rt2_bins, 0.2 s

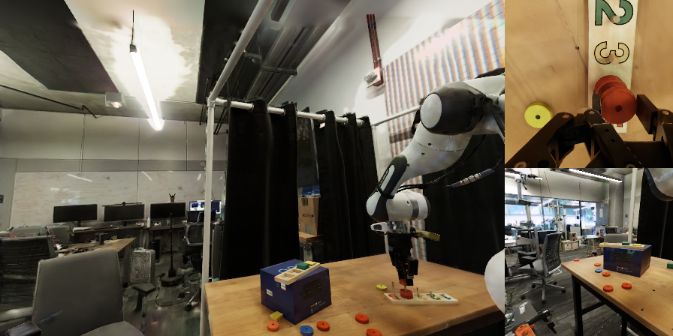R 454 -304 71, -1 0 -100, -86 50 1, 36. Camera -57 508 389, 90 -40 15, -40 -92 -5

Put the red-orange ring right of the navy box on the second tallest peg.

0 128 128 128 128 128 128 255
